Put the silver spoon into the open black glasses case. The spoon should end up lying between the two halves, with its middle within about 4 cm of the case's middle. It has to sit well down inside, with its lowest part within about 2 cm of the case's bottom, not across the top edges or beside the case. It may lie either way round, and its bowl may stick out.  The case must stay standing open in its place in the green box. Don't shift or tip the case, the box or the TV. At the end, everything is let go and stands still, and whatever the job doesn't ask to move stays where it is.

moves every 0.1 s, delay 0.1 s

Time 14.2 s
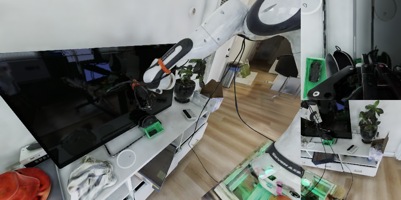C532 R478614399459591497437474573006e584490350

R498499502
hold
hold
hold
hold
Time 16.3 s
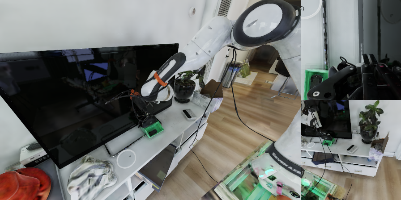C532 R474627394457590499439473575006e579497352

R511524485
R511517487
R512515489
R513512491
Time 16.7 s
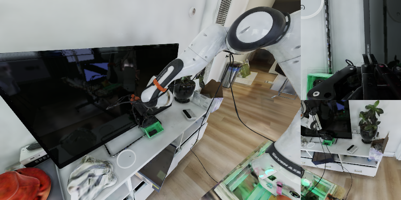C532 R475635392457590499441473576006e577501353

R513512491
R513510492
R513509492
R513508492
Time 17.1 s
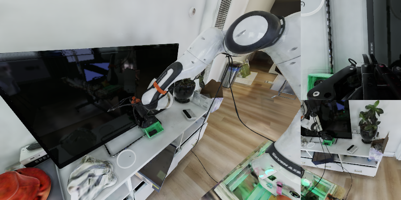C532 R476638392457590499441473576006e576503354

R513508493
R513508493
R512507493
R511504492
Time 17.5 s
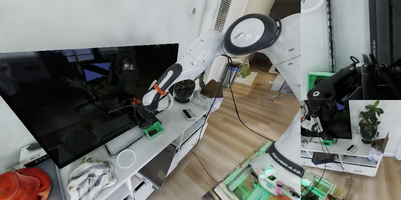C532 R477641393457590499441473576006e576505356

R509502491
R508500490
R508500490
R508500491
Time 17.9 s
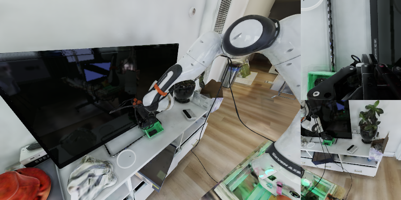C532 R478642393457590499441473576006e577505356

R508500492
R508499494
R506497496
R504495497
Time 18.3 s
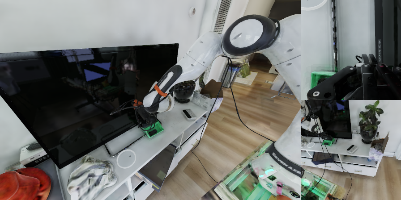C532 R479643391458591498440473575006e577505356

R503494499
R502495499
R501498500
hold
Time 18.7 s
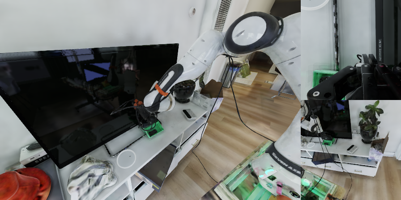C532 R480641391458591499439473575006e577504356

hold
R500502500
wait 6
R499502501499501500514
R499501501499501500509
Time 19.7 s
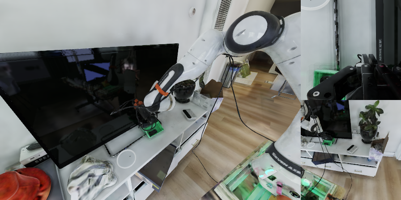C532 R480641390458591499439473575006e577503355

R499501501499500500508
hold
hold
R498501500
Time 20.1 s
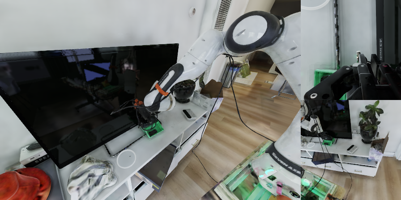C532 R481641391458591498439474575015e577503356

R497501500
R497500500
R497500500
R498501500
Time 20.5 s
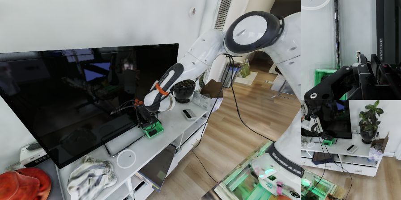C532 R481641391458591498439474575015e577503356

R498501500
R495495495
R491488490
R491475488500500500509
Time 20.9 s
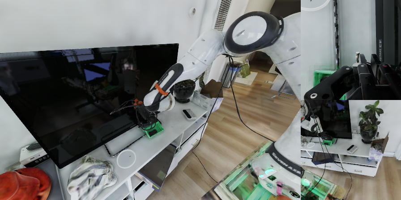C532 R479641390458591498439474575015e577503355

R494465487501501499509
R505449492501501499526
R518438498501501498520
R532438504500501498540
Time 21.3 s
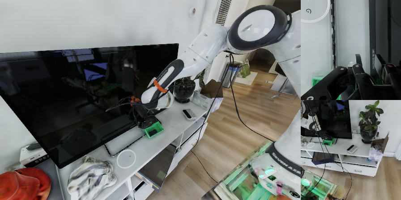C532 R475633388456590497439472574032e578499353

R543441508500502497538
R544454507500502497540
R541465504500501498532
R531479498500500498523
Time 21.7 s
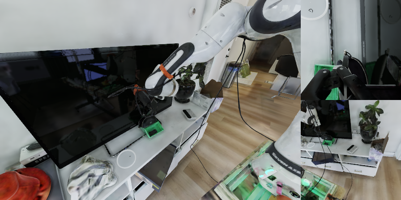C532 R481618392457590498440473575069e585489349

R522488494500500498513
R515494492
R512496492
R511496493
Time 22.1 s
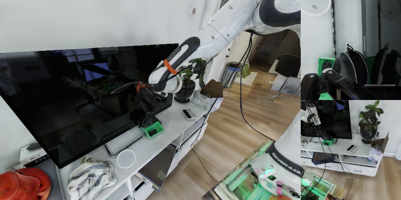C532 R485615393458591498440474575087e588485348

R510495494
R509494495
R506495497
R504496498
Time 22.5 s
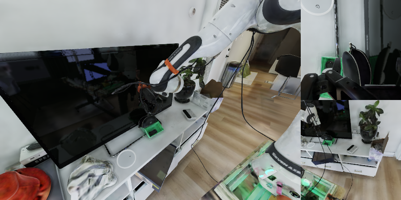C532 R487614391458591497440474575087e589484347

hold
hold
R498502501
R498502502
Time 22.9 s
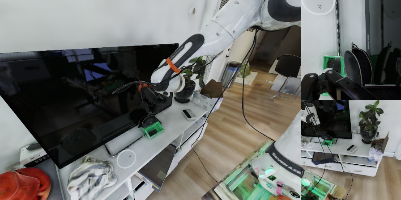C532 R488613391458591498440474575087e590482346

R498502503
R498502503
R498502503
R498502502
R497502502
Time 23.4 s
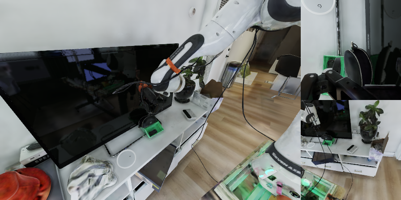C532 R488613391459591498440474575087e590482345

R497502501
R497502501
R497501502
R497501502
R497501502
R498501502
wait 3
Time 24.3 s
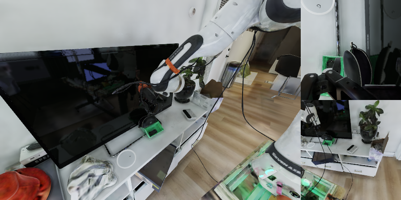C532 R488614391459591498440474575087e590483346

hold
hold
hold
hold
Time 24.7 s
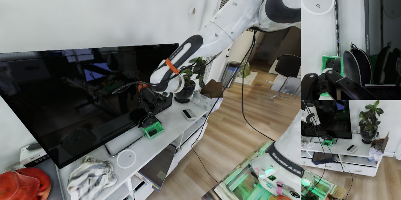C532 R487614391458591498440474575087e590483346

done
